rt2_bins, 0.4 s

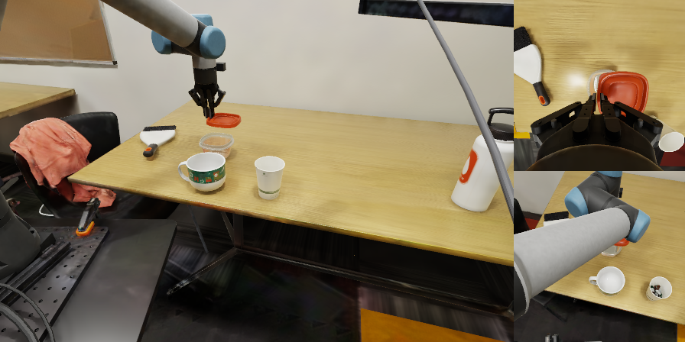R 598 -308 174, 0 0 -100, -19 -98 0, 9. Camera -357 -517 518, 85 4 -52, 4 -100 0

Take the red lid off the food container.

0 118 87 99 127 127 130 255
